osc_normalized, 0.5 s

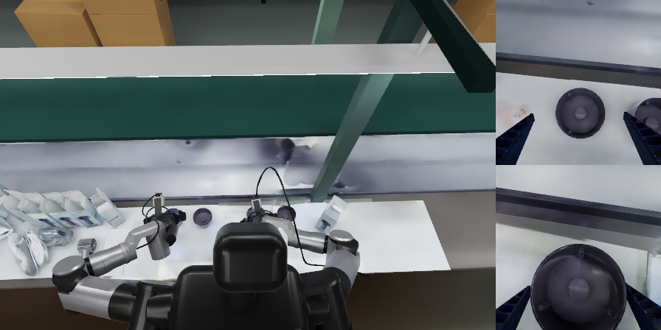R 435 -84 29, 63 14 -77, 21 -98 -1, 103. L 418 306 134, 70 10 -71, 14 -99 0, 103. Camera -100 -6 1321, 54 -3 -84, -4 -100 2

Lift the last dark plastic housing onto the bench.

[0.018, 0.000, 0.418, -0.055, 0.232, 0.002, -0.99, 0.000, 0.000, 0.000, 0.000, 0.000, 0.000, -1.00]
